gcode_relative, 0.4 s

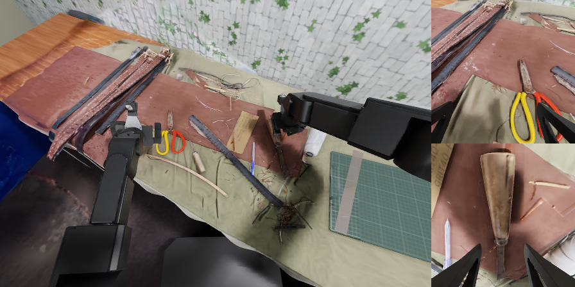R 603 -225 63, 0 1 -100, 9 -100 -1, 52. L 598 270 135, 82 9 -56, 2 -99 -13, 99. Base. Camera 216 25 665, 50 0 -86, -2 -100 0

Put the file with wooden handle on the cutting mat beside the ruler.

T1 G91 G1 X8.7 Y7.3 Z-6.5 A-0.1 B0.1 C1.4 S51.8
